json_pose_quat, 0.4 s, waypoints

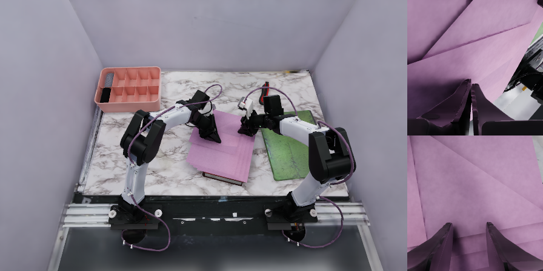R 359 -130 82, 36 71 -60, 88 -47 -4, 31. L 303 -28 75, -6 -68 -73, 3 -73 68, 0. Camera -175 52 946, 49 -2 -87, -1 -100 1
{"right": {"position": [0.359, -0.130, 0.082], "rotation": [0.243, -0.773, -0.451, -0.374], "gripper": 0.031}, "left": {"position": [0.303, -0.028, 0.075], "rotation": [0.366, 0.930, 0.002, -0.032], "gripper": 0.000}}

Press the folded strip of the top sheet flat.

{"right": {"position": [0.351, -0.133, 0.061], "rotation": [0.238, -0.790, -0.448, -0.344], "gripper": 0.030}, "left": {"position": [0.306, -0.024, 0.093], "rotation": [0.368, 0.929, 0.004, -0.033]}}
